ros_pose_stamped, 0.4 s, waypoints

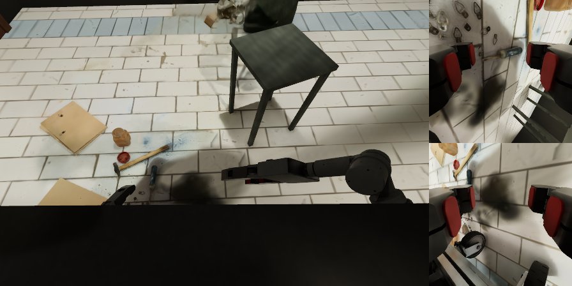R 427 -93 197, 21 61 -76, 8 -79 -61, 106. L 363 345 88, 72 -14 -68, 69 8 71, 106. Base. Camera 136 -2 968, 51 0 -86, -1 -100 0
right_pose: {position: {x: 0.4270, y: -0.0935, z: 0.1967}, orientation: {x: -0.938, y: -0.002, z: -0.113, w: 0.327}}
right_gripper: {position: 0.1060}
left_pose: {position: {x: 0.3629, y: 0.3452, z: 0.0875}, orientation: {x: 0.641, y: 0.656, z: 0.221, w: 0.332}}
left_gripper: {position: 0.1060}
base: {forward: 0.0000, left: 0.0000, turn_left: 0.000}

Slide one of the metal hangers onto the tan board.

right_pose: {position: {x: 0.4267, y: -0.0940, z: 0.1915}, orientation: {x: -0.938, y: -0.002, z: -0.113, w: 0.327}}
left_pose: {position: {x: 0.3710, y: 0.3222, z: 0.0781}, orientation: {x: 0.639, y: 0.658, z: 0.220, w: 0.331}}
